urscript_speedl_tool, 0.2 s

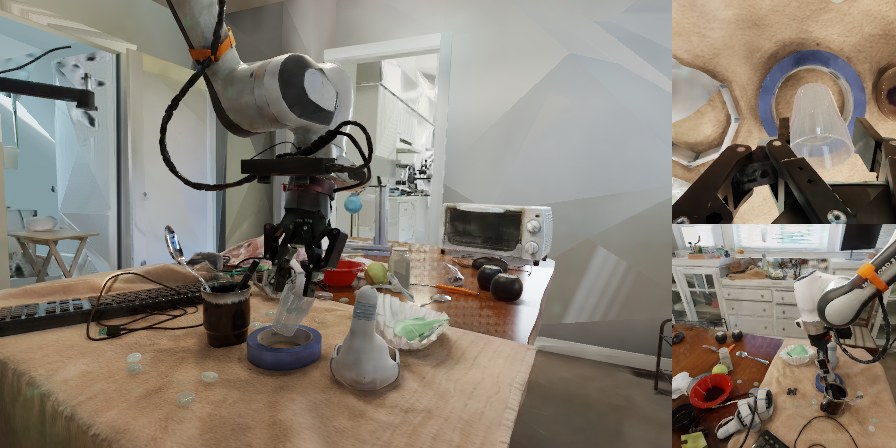R -58 149 542, -13 96 -26, -87 2 49, 47. Camera 244, 0 9 100, 100 -3 0

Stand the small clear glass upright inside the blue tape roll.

speedl(in_tool([0.019, 0.001, 0.025, 0.04, -0.90, 0.02]), a=5)
rq_move(235)
